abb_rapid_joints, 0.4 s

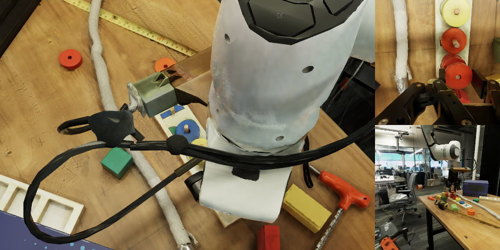R joints 3 23 11 -110 -4 131 -55, 602 146 70, -2 0 -100, -94 33 2, 35. Camera 777 203 560, -36 -29 -88, -66 75 2
MoveAbsJ [3.1,23.0,10.9,-109.6,-3.9,130.9,-54.9], vmax, fine, tool0;
g_MoveTo 35.3;

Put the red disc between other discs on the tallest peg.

MoveAbsJ [3.3,24.6,10.7,-110.1,-4.3,134.4,-54.7], vmax, fine, tool0;
g_MoveTo 17.8;
